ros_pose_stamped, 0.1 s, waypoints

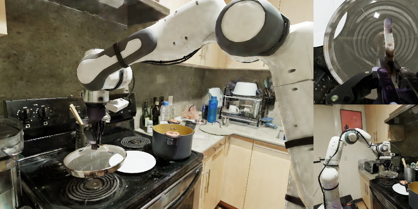R 643 64 162, 0 0 -100, -48 88 0, 15. Camera 86 464 441, 57 -80 -17, -81 -59 6
pose: {position: {x: 0.6434, y: 0.0644, z: 0.1625}, orientation: {x: -0.246, y: 0.969, z: -0.001, w: 0.001}}
gripper: {position: 0.0149}

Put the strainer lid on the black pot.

pose: {position: {x: 0.6303, y: -0.0194, z: 0.2525}, orientation: {x: -0.250, y: 0.968, z: 0.001, w: -0.003}}
gripper: {position: 0.0000}
